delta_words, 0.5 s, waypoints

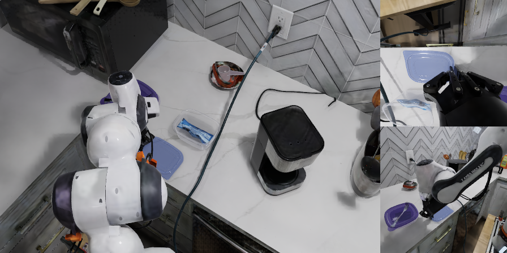R -172 1222 729, 7 100 -5, -82 8 57, 11. Camera 1237, 0 84 55, 100 0 0

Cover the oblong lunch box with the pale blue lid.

R right 8 up 99 away 3 tipaway 0 close 11
